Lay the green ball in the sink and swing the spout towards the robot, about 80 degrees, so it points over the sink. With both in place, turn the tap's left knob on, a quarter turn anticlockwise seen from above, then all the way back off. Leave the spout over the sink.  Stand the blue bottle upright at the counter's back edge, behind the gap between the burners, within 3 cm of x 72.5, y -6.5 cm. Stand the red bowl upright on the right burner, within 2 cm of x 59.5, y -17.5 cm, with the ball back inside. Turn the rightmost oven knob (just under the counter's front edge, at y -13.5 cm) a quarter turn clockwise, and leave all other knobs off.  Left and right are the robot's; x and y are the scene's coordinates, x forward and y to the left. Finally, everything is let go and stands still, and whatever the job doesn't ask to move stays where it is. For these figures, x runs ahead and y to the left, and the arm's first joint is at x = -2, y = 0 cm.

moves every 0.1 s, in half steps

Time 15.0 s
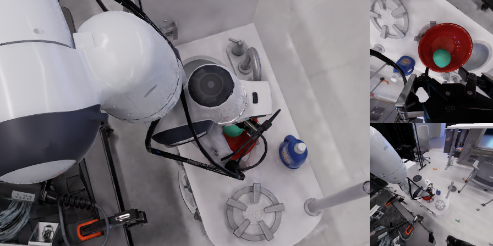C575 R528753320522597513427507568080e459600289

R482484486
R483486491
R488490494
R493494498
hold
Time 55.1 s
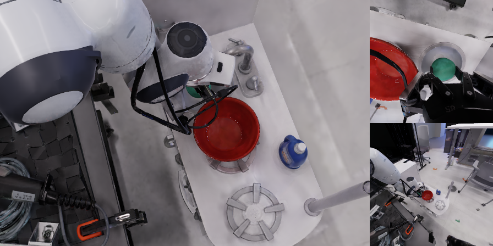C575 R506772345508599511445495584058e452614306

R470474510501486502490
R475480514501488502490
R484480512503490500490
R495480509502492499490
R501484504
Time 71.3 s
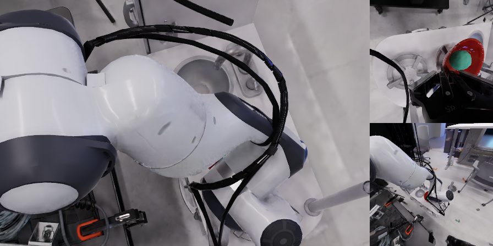C575 R530761284493591541486458590007e461612281

R530498388498514501493
R532502394497512502493
R534506400496512501493
R536508406494512502493
R538510408495514504493
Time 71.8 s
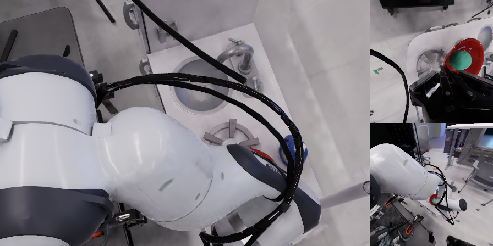C575 R535760263496591541492459591007e462616270

R539512409495514504493
R540514411495512504493
R532528437497510502493
R523540462497506502493
R516544488
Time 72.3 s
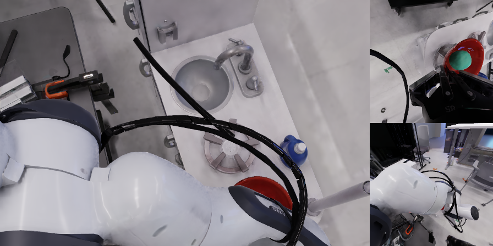C575 R540763248498591541497459591007e460624261

R511542501e485554481
R510530507e489538486
R513516507
R518504504499506498521
R514502502497506500521
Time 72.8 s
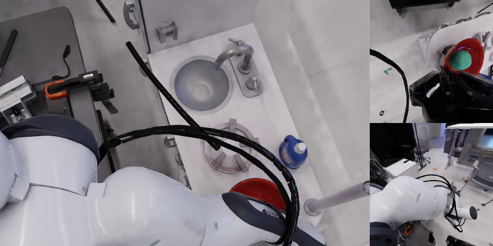C575 R540767248496591541497459591012e459630259

R511502504497506500520
R508504504497504500511
R504506502
R502506499
R499506498
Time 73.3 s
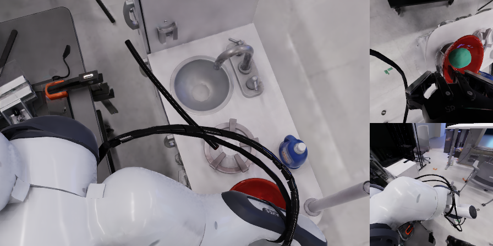C575 R541767249497592540499460592028e459630259

hold
hold
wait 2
R500480493
R502462486
R500438480497500500500
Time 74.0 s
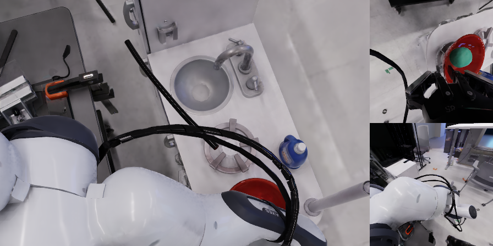C575 R542767248498592539499461592028e459629259

R494420476494500499500
R461406489486496498500
R428402508479490496500
R378430531482480496508
R337456550489476499508
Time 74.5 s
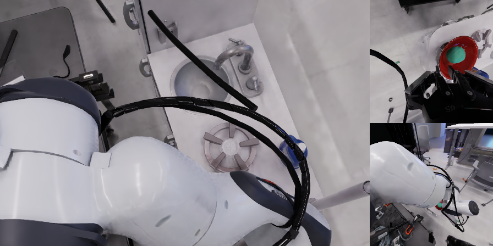C575 R541757246501595531495469595029e462615265

R315494554502474499509
R313518553512474499500
R341542549528478496500
R370556545539482495500e501504426
R402568540545486493500
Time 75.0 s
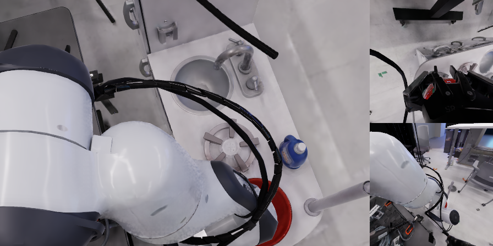C575 R510766258494592538479462590039e462607267

R422580537548488491500
R450586531544494489500
R478592524539500488500
R502590519531504488500
R515586516526506488500
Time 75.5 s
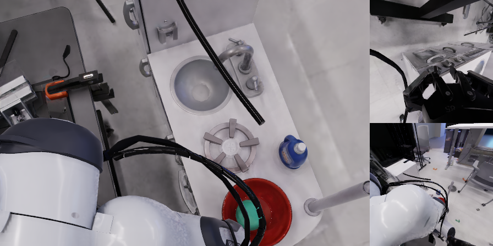C575 R499782263495582557476444579039e460621254

R524572514520506487500
R527558515517506487500
R527546512516506488500
R527538512515506486500
R523524507511504489500
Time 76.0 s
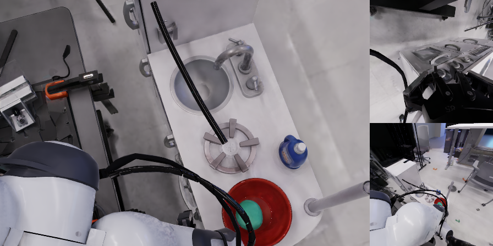C575 R501792264499579561476441577039e456634251

R516512505511504491500
R512502503510502493500
R510494503510502493500
R508492504508502494500
R505492504509502495500
